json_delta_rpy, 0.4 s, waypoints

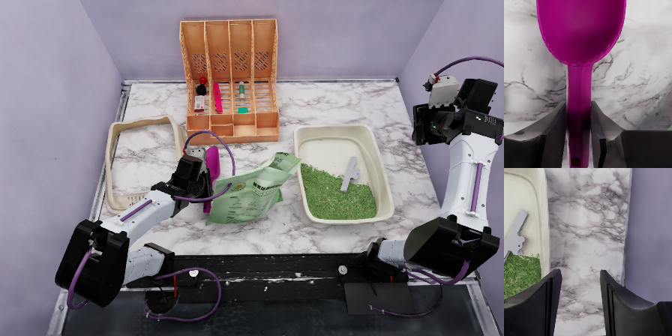R 306 -421 259, 67 -10 -74, 5 -98 19, 41. L 243 183 35, 56 -25 -79, -6 -96 26, 21. Camera -176 61 928, 50 -2 -87, -2 -100 1

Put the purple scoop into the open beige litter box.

{"right": {"grip": 0.48}, "left": {"position": {"x": 40.0, "y": -15.0, "z": 166.3}, "rotation": {"roll": -6.0, "pitch": -12.8, "yaw": 2.9}, "grip": 0.00}}
